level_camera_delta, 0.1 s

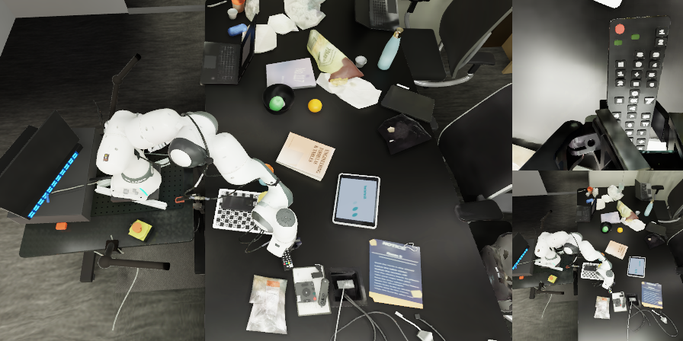R 119 1445 349, 5 99 -10, 98 -3 21, 44. Camera 1495, 0 89 46, 100 0 0

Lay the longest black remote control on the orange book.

R486493503498500504459
